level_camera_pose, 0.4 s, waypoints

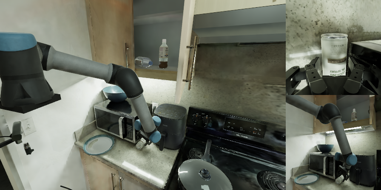R -5 751 947, -37 89 27, -79 -46 42, 61. Camera 789, 0 32 95, 100 0 0
R499688487463589527421454542061

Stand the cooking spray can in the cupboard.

R498689487463589528422454542021
